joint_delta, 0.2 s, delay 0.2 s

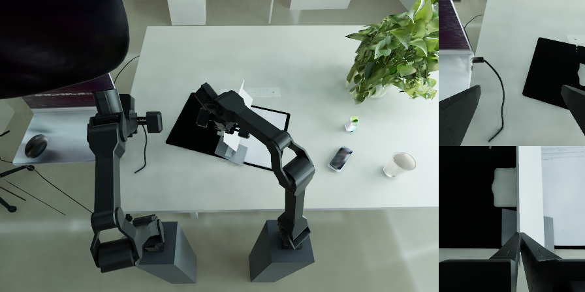R joints 38 105 97 -64 20 54, 359 -20 169, 44 -9 -89, -31 -95 -6, 0. L joints 11 63 69 -46 8 7, 319 267 276, 77 1 -64, 0 -100 -1, 86. Camera -191 2 876, 55 0 -83, -1 -100 -1

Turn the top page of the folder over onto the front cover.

R524565571472513522501
